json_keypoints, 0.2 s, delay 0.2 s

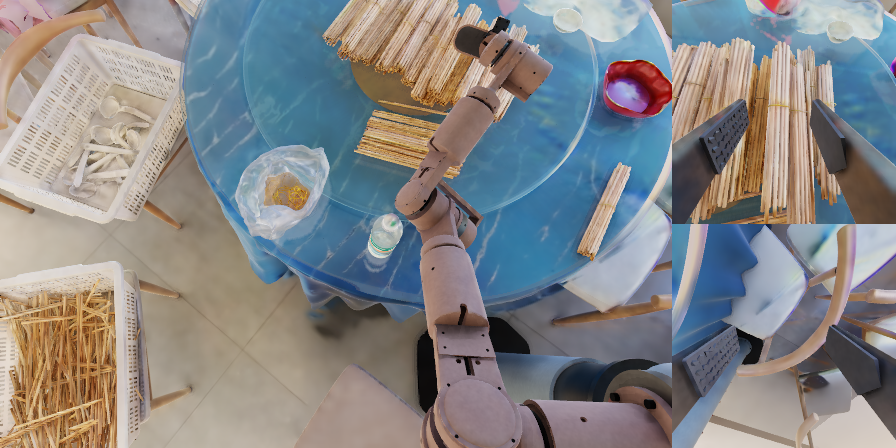R 430 -430 136, 3 -2 -100, -5 -100 2, 82. L 779 198 187, 63 -28 -73, -40 -91 0, 55. Camera 102 525 982, 28 3 -96, 3 -100 -2
{"right": {"points": [426.8, -427.9, 255.6, 432.6, -379.7, 134.7, 427.6, -481.1, 136.6]}, "left": {"points": [703.1, 231.8, 274.4, 763.3, 163.8, 187.5, 793.7, 232.6, 187.2]}}

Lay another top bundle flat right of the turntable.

{"right": {"points": [426.7, -428.1, 255.6, 432.4, -379.8, 134.7, 427.5, -481.2, 136.6]}, "left": {"points": [711.5, 230.1, 256.9, 778.3, 163.1, 175.6, 805.9, 225.5, 175.4]}}
